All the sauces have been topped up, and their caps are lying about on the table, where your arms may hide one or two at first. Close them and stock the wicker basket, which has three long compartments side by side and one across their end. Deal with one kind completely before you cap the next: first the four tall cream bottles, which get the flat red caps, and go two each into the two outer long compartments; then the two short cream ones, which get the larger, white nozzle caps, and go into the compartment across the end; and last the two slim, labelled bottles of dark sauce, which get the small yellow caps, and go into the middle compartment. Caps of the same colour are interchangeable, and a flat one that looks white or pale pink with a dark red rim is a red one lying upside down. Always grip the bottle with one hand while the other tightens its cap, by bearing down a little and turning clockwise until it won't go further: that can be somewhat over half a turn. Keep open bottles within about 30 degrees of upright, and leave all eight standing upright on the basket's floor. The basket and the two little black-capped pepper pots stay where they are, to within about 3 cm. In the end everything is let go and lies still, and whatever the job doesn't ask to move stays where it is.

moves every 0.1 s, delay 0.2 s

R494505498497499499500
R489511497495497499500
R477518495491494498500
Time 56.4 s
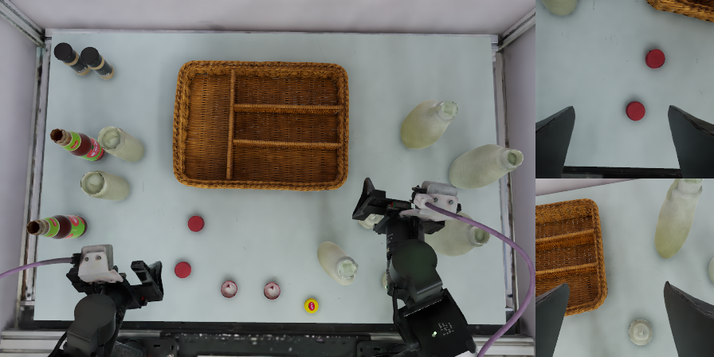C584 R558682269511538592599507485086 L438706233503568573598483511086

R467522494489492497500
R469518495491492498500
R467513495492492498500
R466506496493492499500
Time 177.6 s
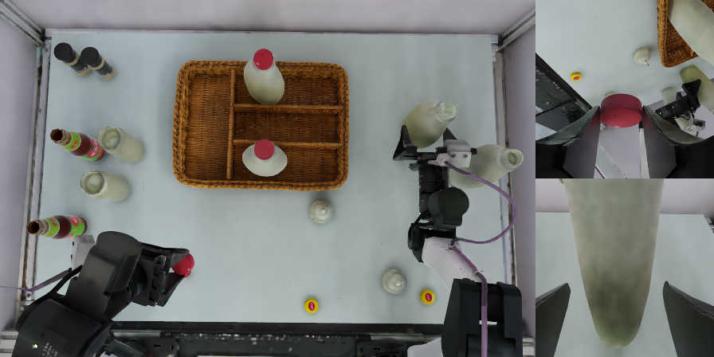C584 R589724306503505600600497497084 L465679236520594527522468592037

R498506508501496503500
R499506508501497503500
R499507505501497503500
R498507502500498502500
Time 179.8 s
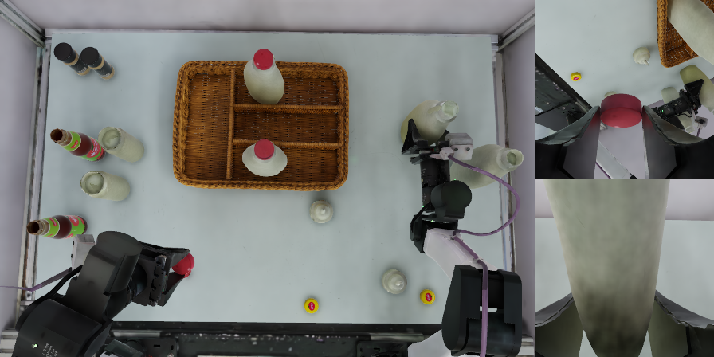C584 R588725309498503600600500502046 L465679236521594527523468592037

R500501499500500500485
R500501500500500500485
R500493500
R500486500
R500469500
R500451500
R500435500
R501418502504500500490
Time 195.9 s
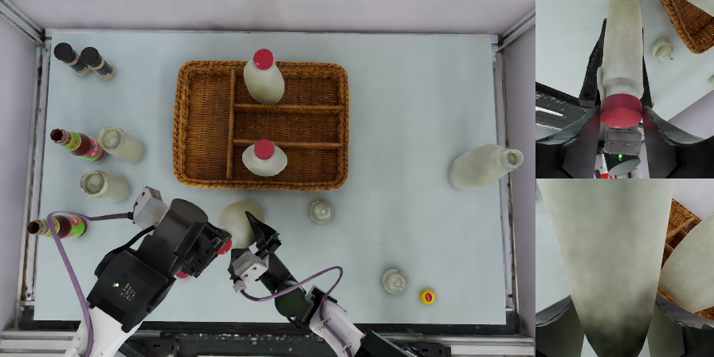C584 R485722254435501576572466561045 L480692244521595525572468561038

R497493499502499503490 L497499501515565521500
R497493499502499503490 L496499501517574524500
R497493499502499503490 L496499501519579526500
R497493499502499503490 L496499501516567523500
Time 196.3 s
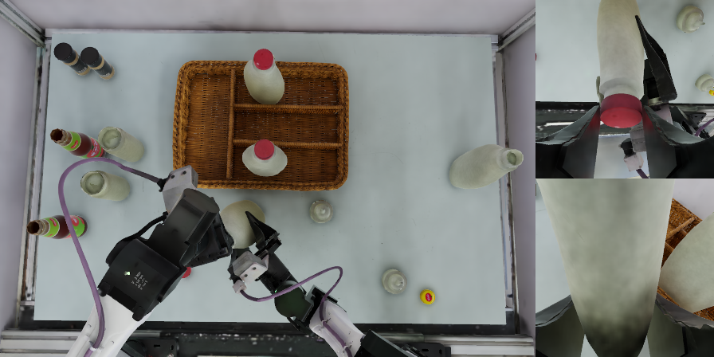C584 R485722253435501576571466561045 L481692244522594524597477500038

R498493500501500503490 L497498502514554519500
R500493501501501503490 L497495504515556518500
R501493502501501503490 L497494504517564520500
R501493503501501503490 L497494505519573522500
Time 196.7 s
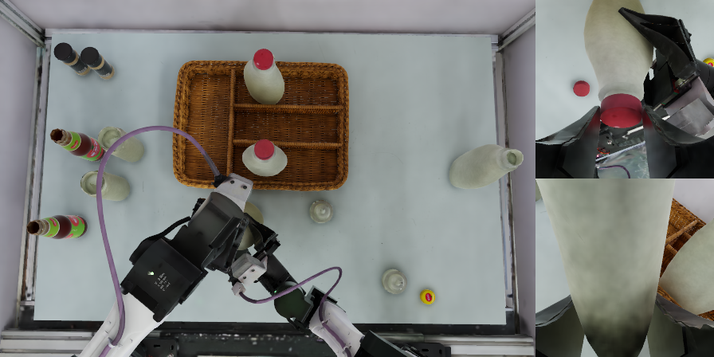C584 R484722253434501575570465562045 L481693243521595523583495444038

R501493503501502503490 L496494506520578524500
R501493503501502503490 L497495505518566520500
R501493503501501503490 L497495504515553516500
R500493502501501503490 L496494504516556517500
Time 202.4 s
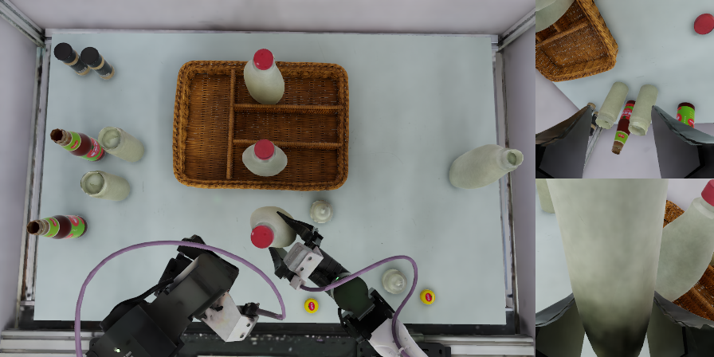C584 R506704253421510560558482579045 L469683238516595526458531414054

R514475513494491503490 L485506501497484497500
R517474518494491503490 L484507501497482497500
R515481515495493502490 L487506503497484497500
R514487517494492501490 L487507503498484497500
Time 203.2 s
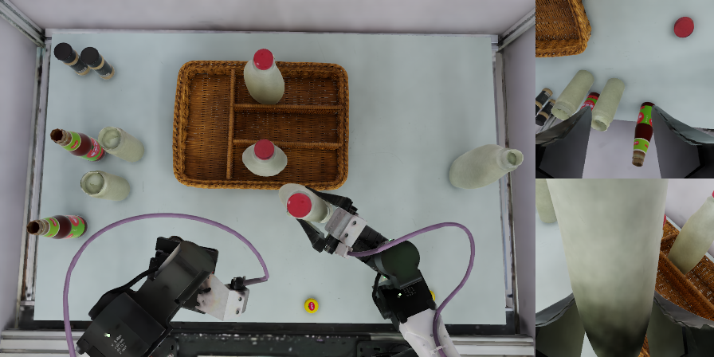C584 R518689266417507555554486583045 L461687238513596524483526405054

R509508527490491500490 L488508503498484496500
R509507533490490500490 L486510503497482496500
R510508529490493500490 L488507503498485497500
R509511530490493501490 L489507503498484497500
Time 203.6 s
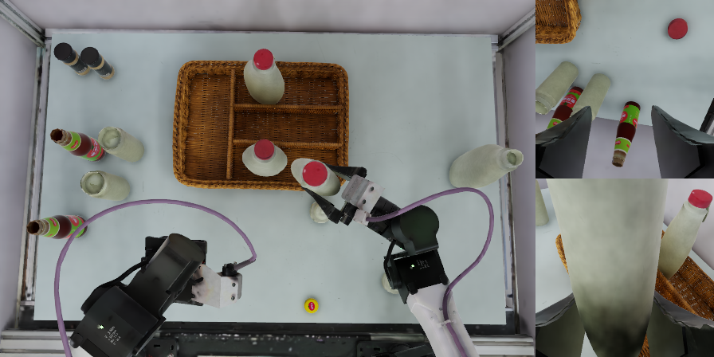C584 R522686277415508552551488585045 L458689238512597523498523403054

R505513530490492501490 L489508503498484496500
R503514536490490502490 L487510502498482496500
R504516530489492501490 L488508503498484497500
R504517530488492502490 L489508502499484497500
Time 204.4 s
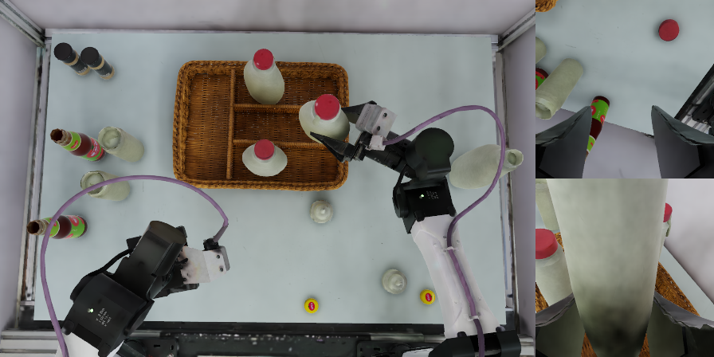C584 R524685302411506544544491589045 L451695237509597520527517405054

R503523527486493503490 L491510502499484497500
R501521535487492503490 L489513502498481497500
R502521527488493503490 L490509502499484497500
R503524527487494503490 L491512502498482497500
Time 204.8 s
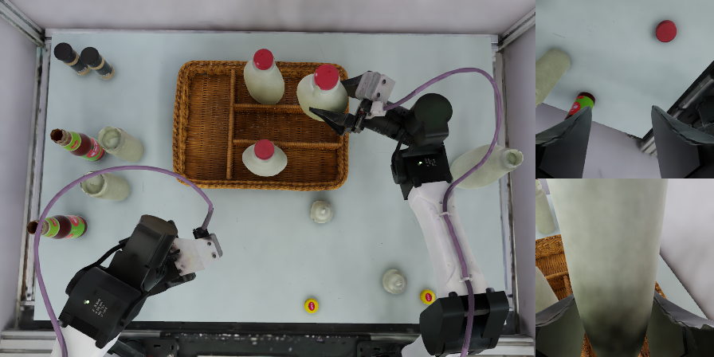C584 R524686314408505540540492591045 L449698237508598519541514410054

R504525527487493503490 L491515501498480496500
R503520525488494503490 L491515501498481497500
R504521522489495502490 L492520500497478497500
R505524515488496502490 L494524500497475497500
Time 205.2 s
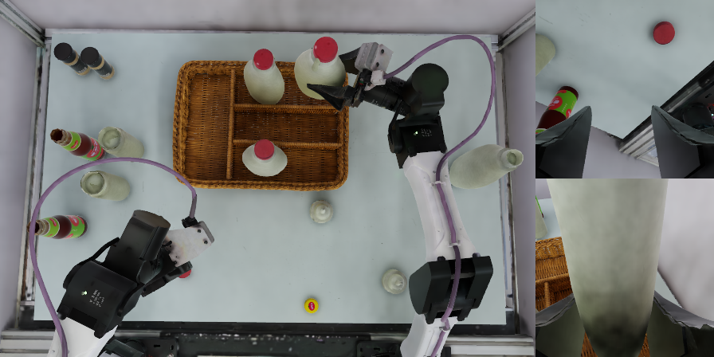C584 R523688326407501536536491593045 L446702236507598517556510417054

R505520508488496501490 L497532497496472497500
R505519502488497501490 L500536496495470497500
R506518497487498500490 L506539495495469497500
R506516496488498500490 L509541495496468498500
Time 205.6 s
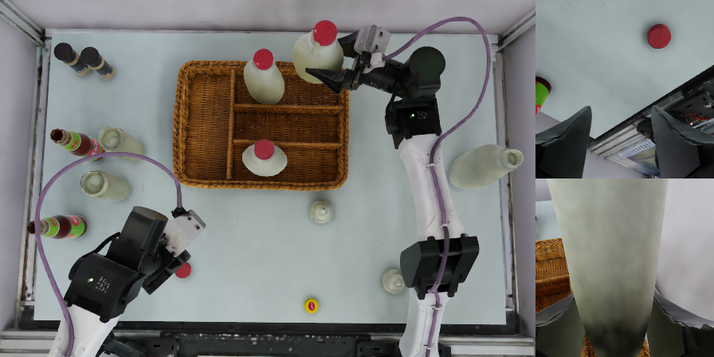C584 R522690331406500534534492594045 L445712233504599511575504434054

R507515497488499500490 L508530499498476498500
R507515497489499500490 L510531498497477499500
R506514498490499500490 L513532498496479500500
R505513498491499500490 L513534495495481500500
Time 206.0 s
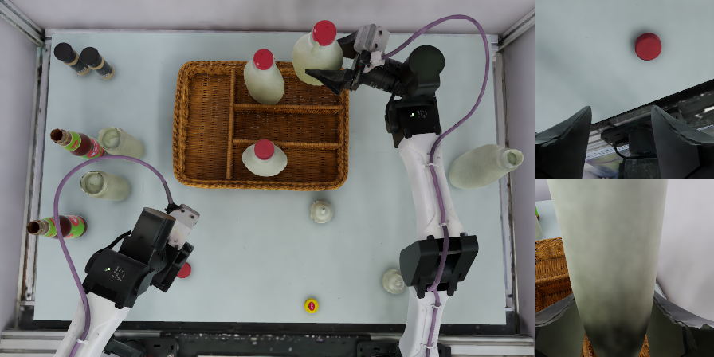C584 R523690330406501533533495594045 L446720231504600509588501452054

R502511499493499500490 L512533494494483501500
R499508498496499500490 L510527495496485501500
R497503498 L509523496496488501500
R497499498 L507521496496490501500
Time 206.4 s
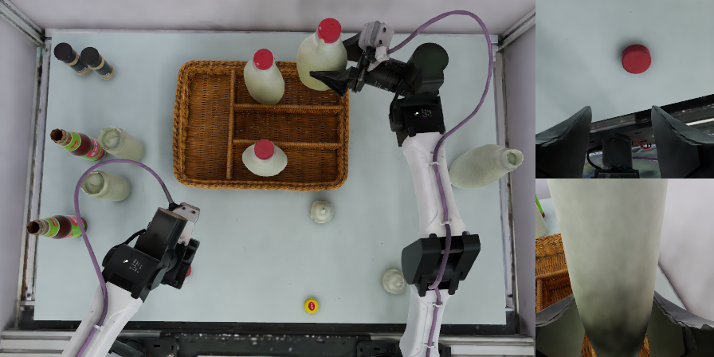C584 R525694330406504533533503594045 L450729228502600504594500466054

R497497498 L505518497496492501500
R497498498 L503515497497493502500
R498498499 L502513496497495502500
R498498499 L502513495497496502500
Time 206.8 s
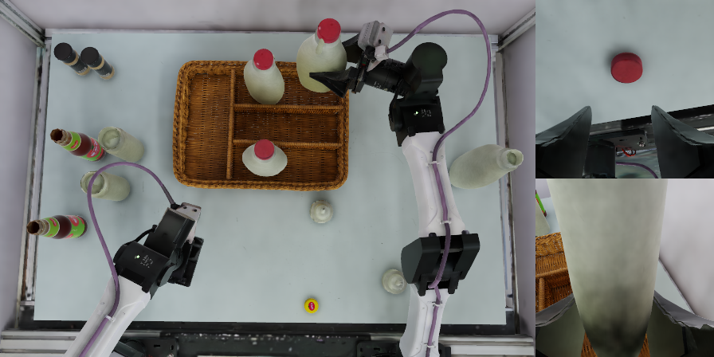C584 R525694330406504533533503594045 L452734227502600502597499474054

R499498500 L501513495496496502500
R499498500 L501514494496497503500
R500498500 L500511496497498502500
R500498500 L499509496497499502500
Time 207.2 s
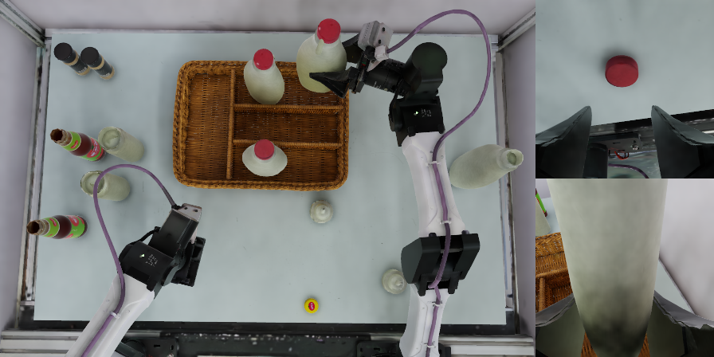C584 R525694330406504533533503594045 L453736226501600500598499478054

L498506498498499502500
L497505498498499502500
L497505498498499502500
L497505498498499502500
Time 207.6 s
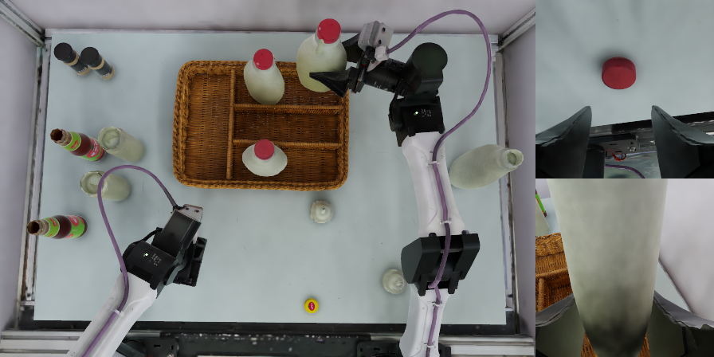C584 R525694330406504533533502594045 L453737226501600500598499479054

L497505498498500502500
L497504498
L498502499
hold
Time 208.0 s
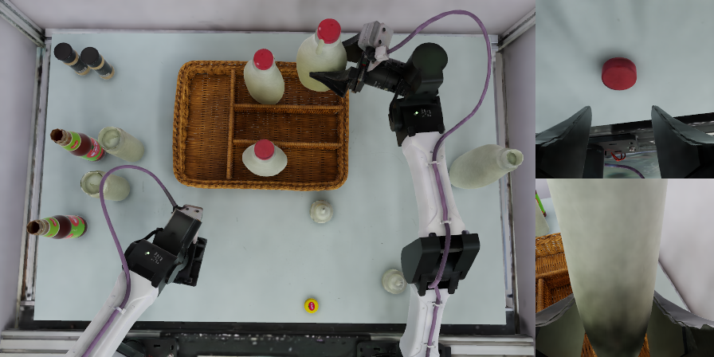C584 R525694330406503533533502594045 L453738225500600498598500479054

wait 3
R500504500502500501490 L500504505501500500500
R500508500505500501490 L501509508502500499500
R499517499505499502490 L501517508
R499521498505499502490 L500523507
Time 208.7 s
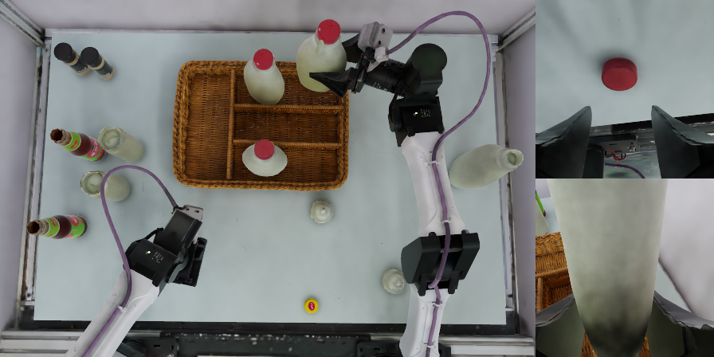C584 R525696330406503533533502595045 L453739226500600498598499479054

R499520499505499502490 L500523505501500500500
R499522500505499501490 L500521505
R500525501504500501490 L500516505501500500500
R500531502 L499513504
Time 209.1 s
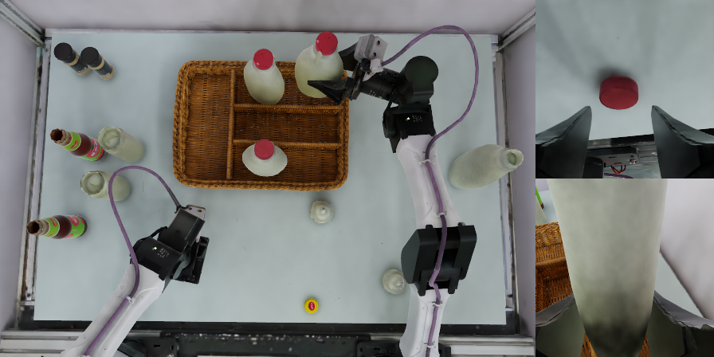C584 R525704329405501532532500595045 L453746225499600497598500479054

R500539502 L499508503
R500541503 L499504503
R500540504 L499501503
R500537504497501500490 L499500503
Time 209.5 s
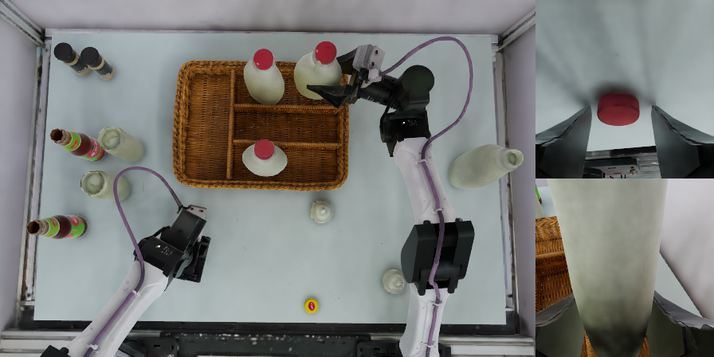C584 R524709328405499531531496595045 L453749226500600497598500479054

R500532504497501500490 L498500502
R501528503497501500490 L498500502
R501526503497501500490 L498500502
R500527503497501500490 L498500502
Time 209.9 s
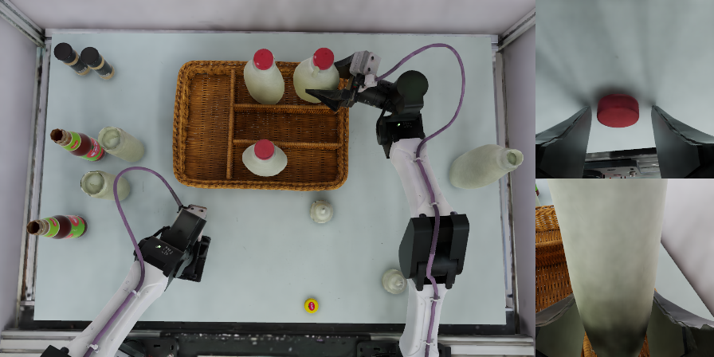C584 R524714328405499531531496595045 L454749226500600498598500479054

R500528503496501500490 L498500501
R500530502496501500490
R501527502495502500490
R501524502496502500490
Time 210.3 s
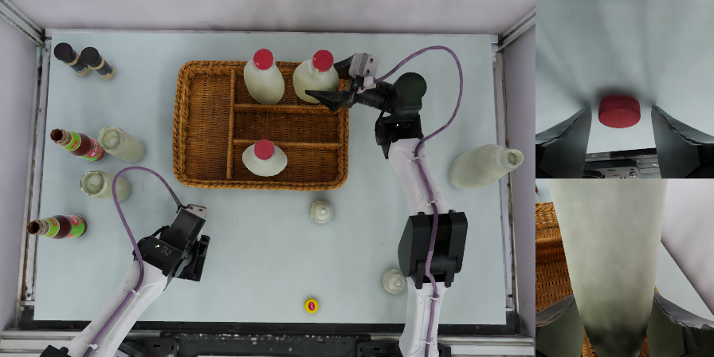C584 R524717328405499531531496595045 L453749226500600498598500480054

R500521503496501500490
R500519503497501500490
R501518503496502500490
R501518504496502500490
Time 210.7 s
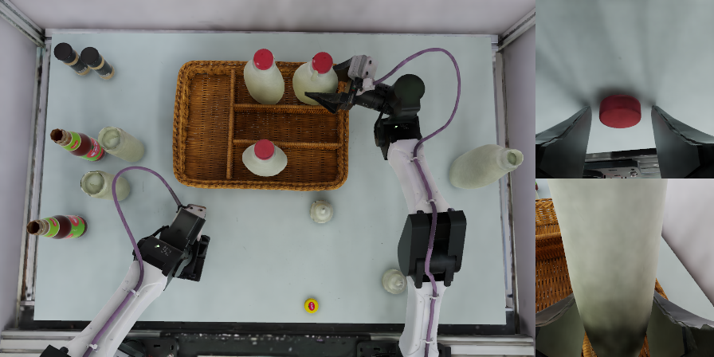C584 R524718328405499531531497595045 L453749226500600498598500479054

R501516503497501500490
R500512502
R500505502
hold
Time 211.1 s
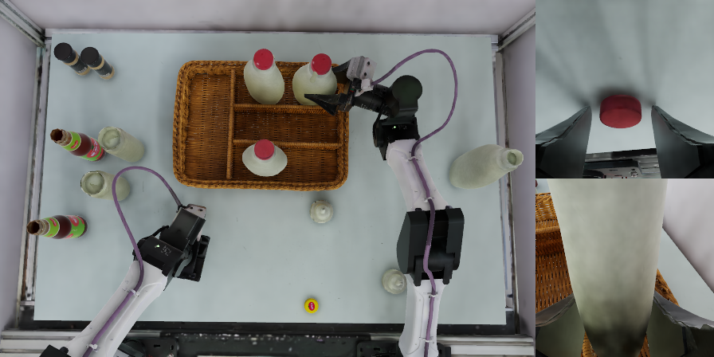C584 R524722328405500531531499595045 L453749226500600498598500479054

R500500502
hold
hold
hold
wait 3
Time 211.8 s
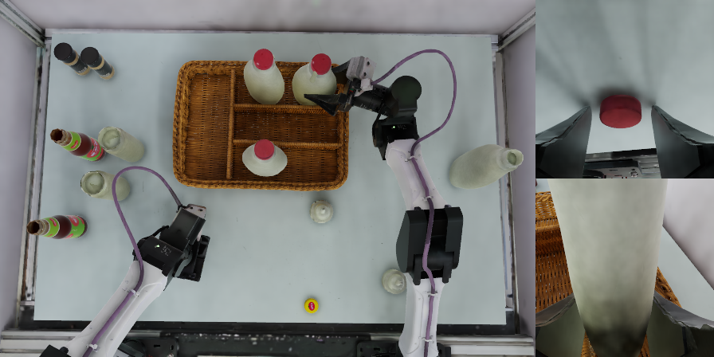C584 R524722328405500531531499595045 L453749226500600498598500479054

hold
R501500501500501499528 L500500500500500500471
R501500500500501499528 L500500500500500500471
R501501500499501499524 L500500500500500500479
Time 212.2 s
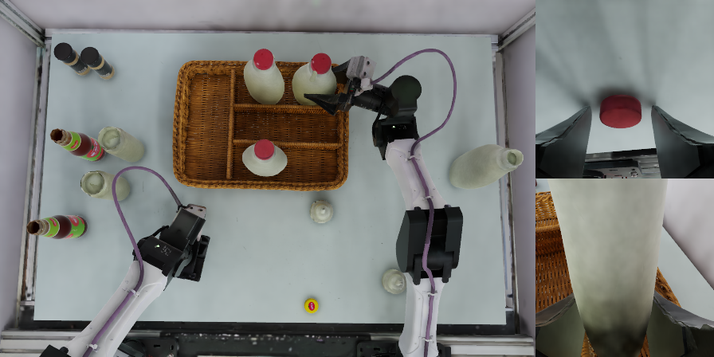C584 R524722328405500531531499595048 L453749226500600498598500479048

R500506497497500500500 L500500500500500500489
R500507496496500500500 L500500500500500500489
R500507496496500500500 L500500500500500500489
R500507496496500500500
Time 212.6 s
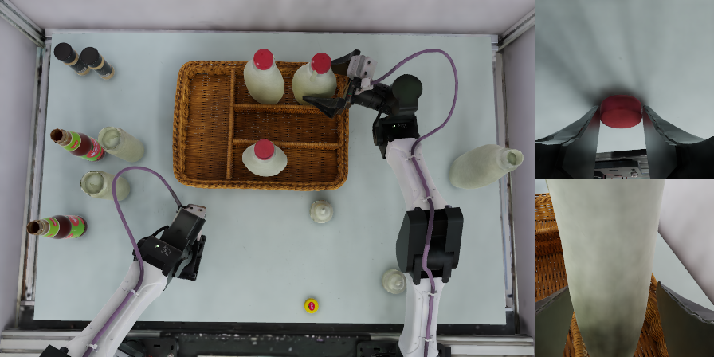C584 R525721329405499532532496595072 L453749226500600498598500479038

R506505493496499500500 L499493497498499501490
R512501490497498500500 L499487493497498501490
R525493488 L501476494497492500490
R537483487501499500500 L504465497498487498490
R548477490503504500500 L510454504501480496490
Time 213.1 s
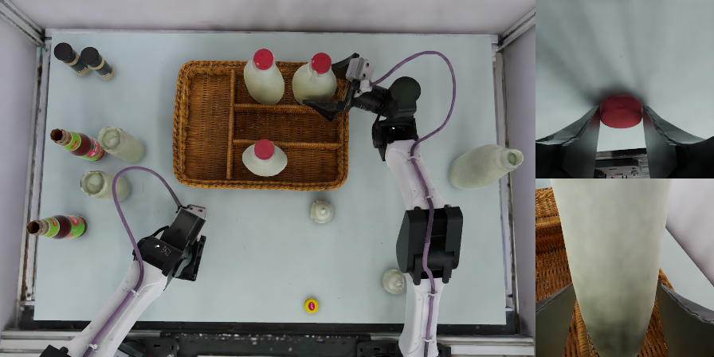C584 R525724327405501531531500595072 L452749225498600495598501479038

R552476492505508500500 L514447507503475494490
R547483486504513500513 L516446506502472493490
R540491479502517500513 L517446503501470492490
R525495483502514500509 L514460499499477493490
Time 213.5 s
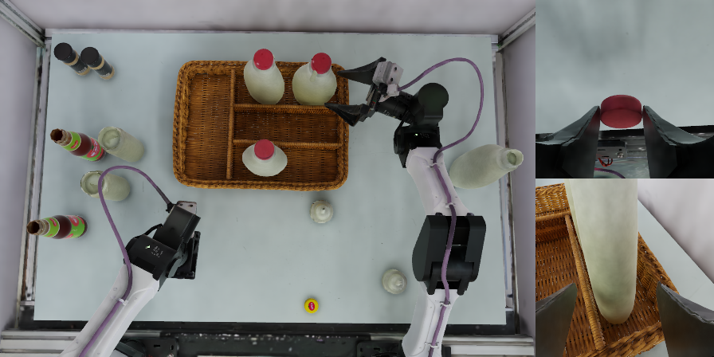C584 R541719324408501539539500592075 L454737228501600499600499497038

R525495484502516500500 L513461498499478493490
R530495485503519500500 L514461498499477493490
R529500483501517500500 L513462500500479493490
R534498482502519500500 L514458503502478492490
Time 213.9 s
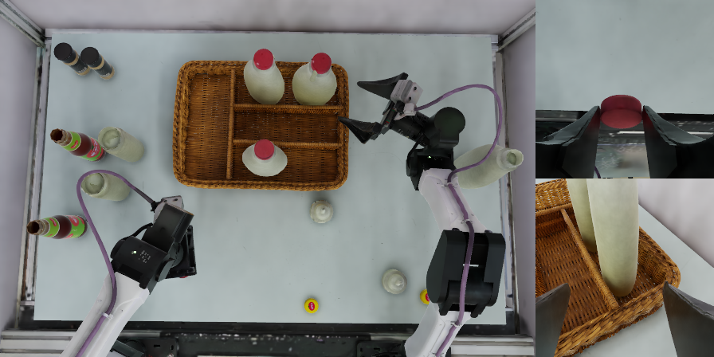C584 R548721315416504554554504584084 L457726229505600500598495519038

R535496482503521499500 L514457502502477491490
R530499481502519500500 L513460502502480492490
R531499480502520500500 L513458502502479492490
R533498480502521500500 L513457501501478491490
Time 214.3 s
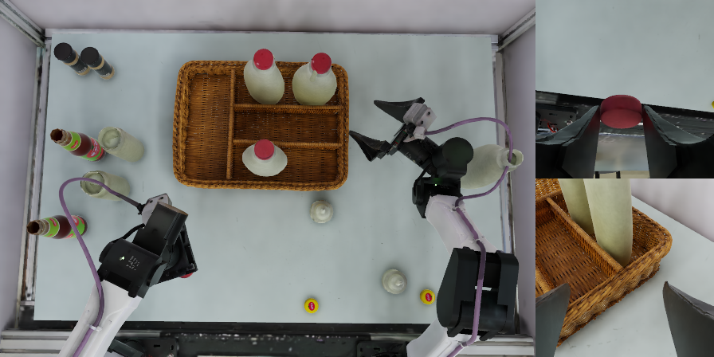C584 R556723307426506566567506574084 L460718231508600504593491534038

R530502479501519500500 L512460500501479492490
R532501478501520500500 L512459500501479491490
R533500478502521499500 L511457500501478491490
R529503478502519500500 L511460500501480491490
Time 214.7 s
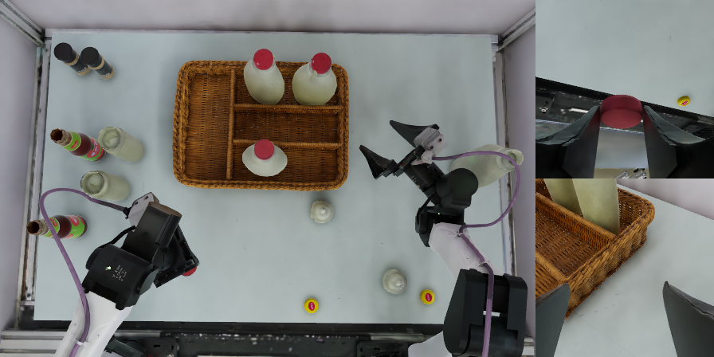C584 R564725298441508580580506559084 L462708232512599509584485552038

R531503476502520500500 L511458500502479491490
R532503476502520500500 L510458498502478491490
R530503476502519500500 L509460498502479491490
R531500475502520500500 L509458499502480491490
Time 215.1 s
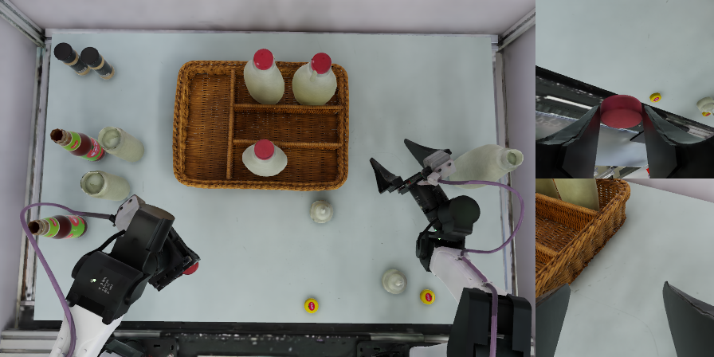C584 R571728290454511588589506545084 L464700234514598513574481564038

R532500475503521500500 L509458499502480491490
R529501476502519500500 L509461499502482491490
R532501475502520500500 L509465498502483492490
R534500475503521500500 L509468497502485492490
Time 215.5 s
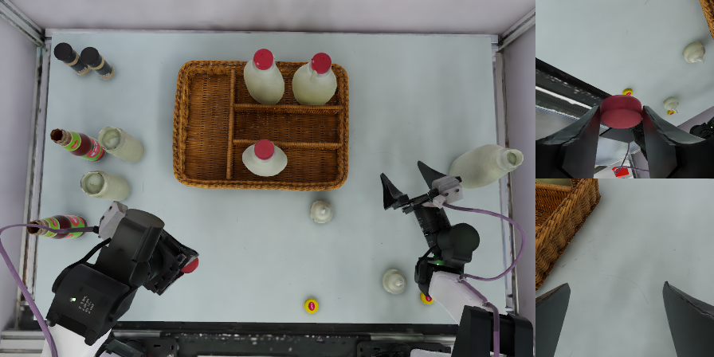C584 R578730280471514595596506528084 L465690236518596520560473576038

R531499477503519500500 L509471497502488493490
R535498478503520500500 L508473497502491493490
R538496478504521499500 L507477497502493494490
R534495482504518499500 L507481497502495495490
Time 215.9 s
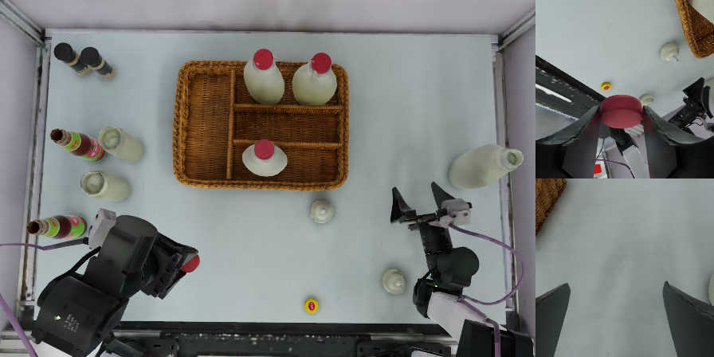C584 R588733271491515598600504508084 L467683237520595524548469582038

R537493486505519499500 L506486497501497496490
R538489492506518498500 L506489496501498497490
R539489492506517498500 L505490496501499497490
R535488495506515498500 L506490497501499497490
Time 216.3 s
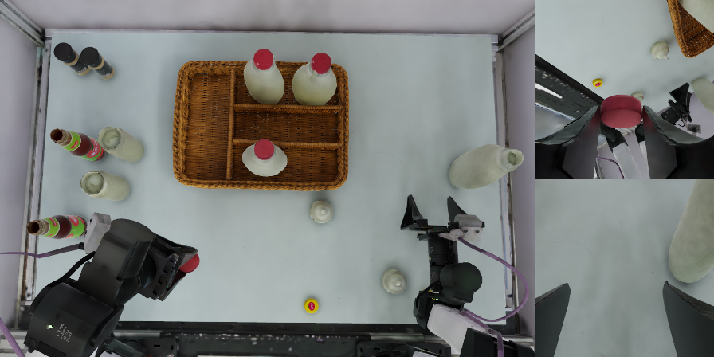C584 R596732266507514599600502492084 L467681237520595525546468583038

R528487498506512498500 L505490497501499497490
R522487501506509499500 L505491497
R519487502506508499500 L503495498
R518487503506507499500 L502498498
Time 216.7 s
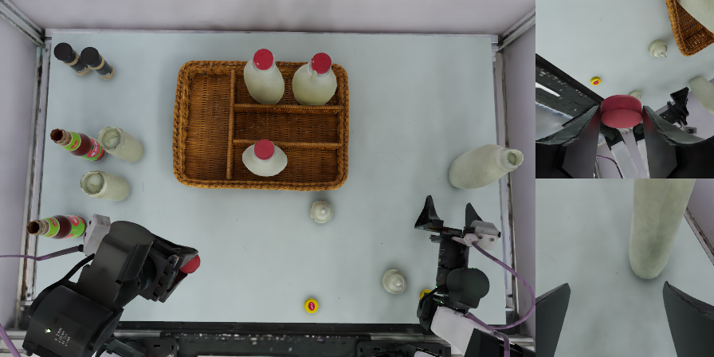C584 R605731265520512597598501480084 L468680236521594526544467583038

R514488504505505499500
R514487506506504499500
R514486507506504498500
R515485508506504498500
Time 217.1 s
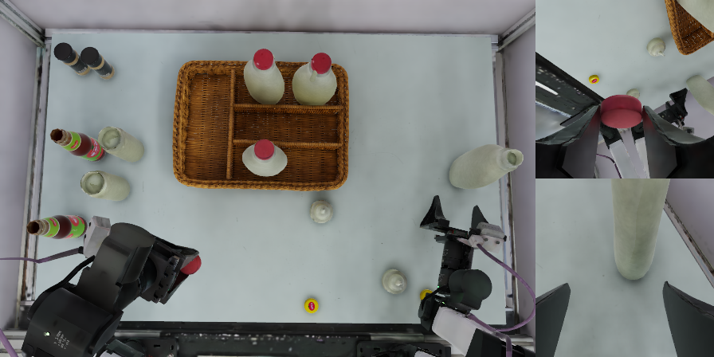C584 R608730264525511596597500475084 L468679236521594526544467584038

R514485510506504498500
R512486509506503499500
R509488508505502499500
R507490507505502499500
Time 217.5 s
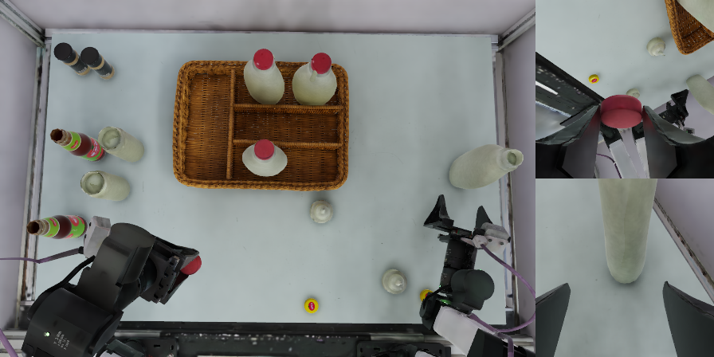C584 R610729264528509596596500472084 L468679236522594526544467584038

R506490507505501499500
R506490507505501499500
R506490507505501499500
R505493507504501500500
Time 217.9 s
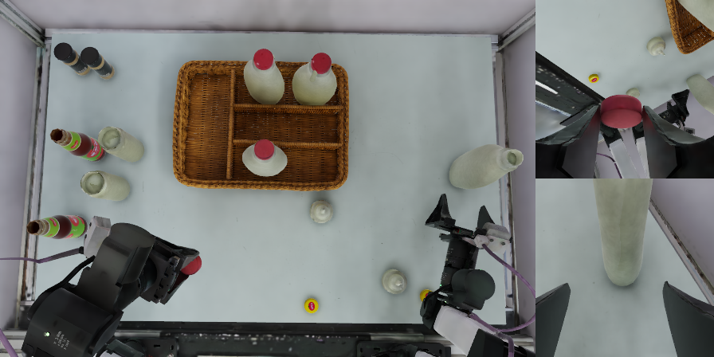C584 R611728265529507596596500471084 L468679236522594526544467584038

R503497504
R502500502
hold
hold
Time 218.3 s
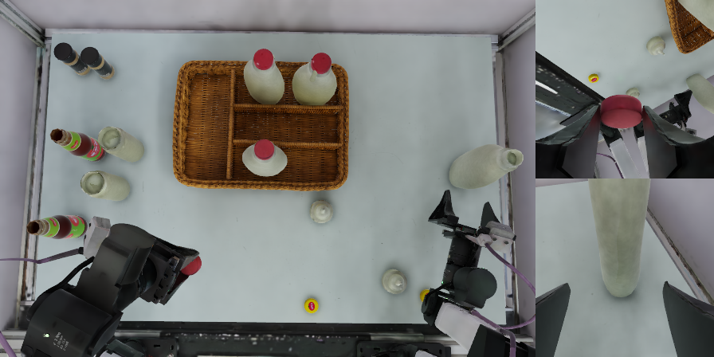C584 R612726266529505596596500471084 L468679236522594526543467584038

hold
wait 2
R502502504498501500500
R504503508498503500500
R507503521498503500500
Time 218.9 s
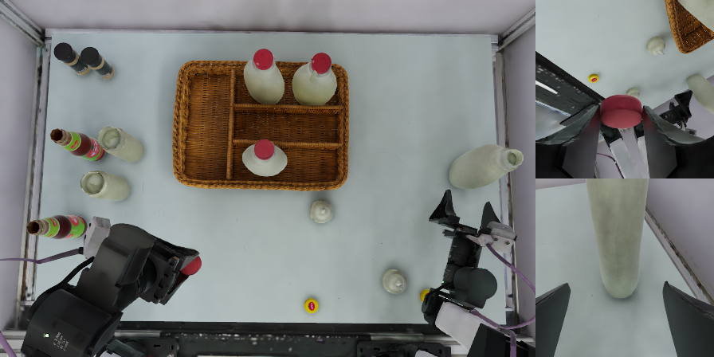C584 R612726267530504595595501470084 L468679236522594526543467584038

R508506528497502501500
R504508525496501501500
R502507521496500501500
R500508517496499501500
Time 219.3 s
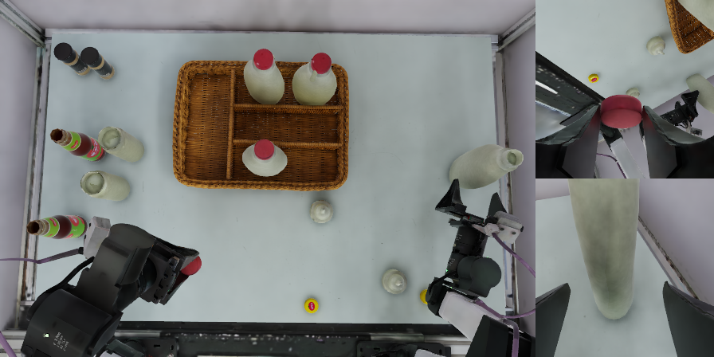C584 R617724274533502594594500467084 L468679236522594526543467584038

R501507518497499501500
R500508516497499501500
R499508513497499501500
R497508509497499501500
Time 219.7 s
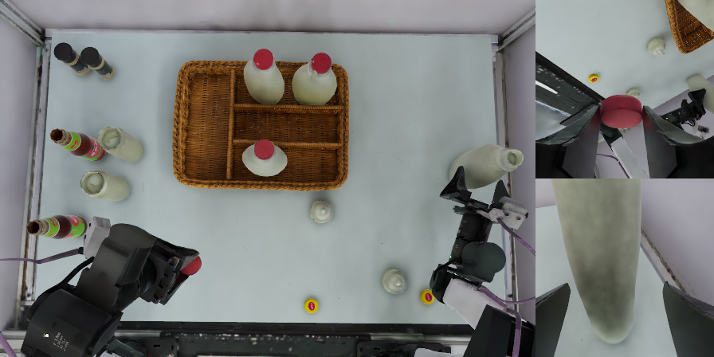C584 R619723280534501594594500466084 L468679236522594526543467584038

R496506509497499501500
R496506509497499501500
R496506510497498501500
R497506510497498501500
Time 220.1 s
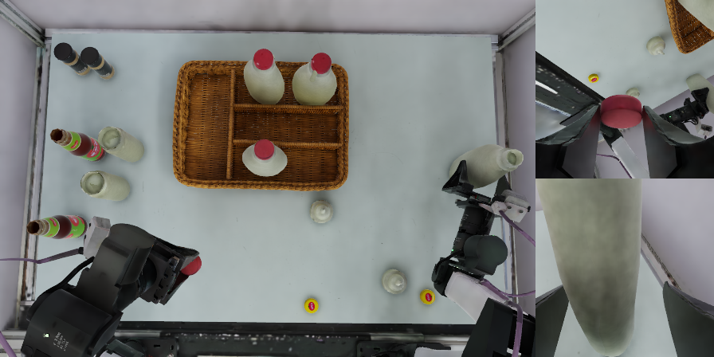C584 R620723282534500594594500466084 L468679236522594526543467584038

R496508506497498501500
R495508503497498501500
R494509501497498501500
R494508501497498501500
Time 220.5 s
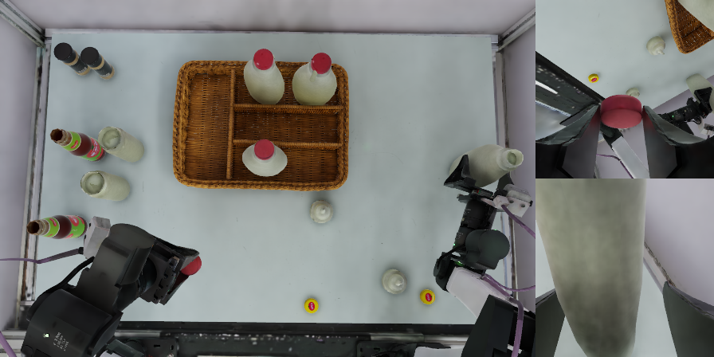C584 R621723285534500594594500466084 L468679236522594526543467584038

R494507501497498501500
R494506501497498501500
R495505501
R496503501
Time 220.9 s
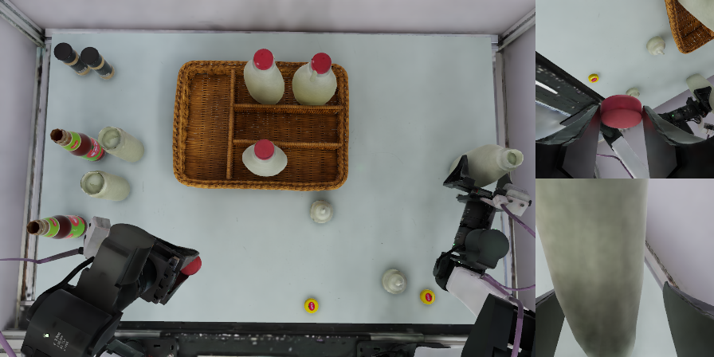C584 R620724285534502594594500466084 L468679236522594526543467584038

hold
hold
hold
R500498500
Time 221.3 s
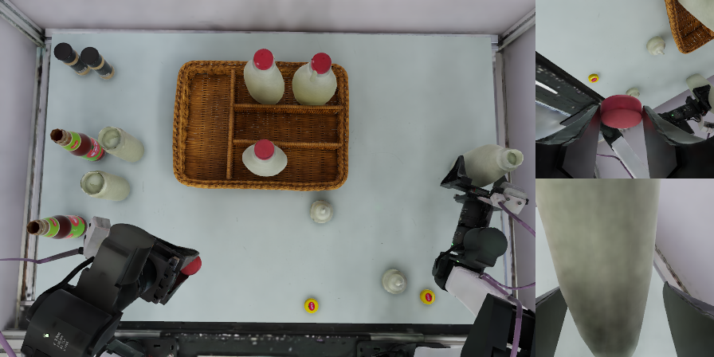C584 R619725285533504594594500467084 L468679236522594526543467584038

R500498500
R500498500
R500498500
R500498500
R500498500
R500498500
R500498500501500499460
R500498500501500499460
R500498500501500499460
R501498500501501500479
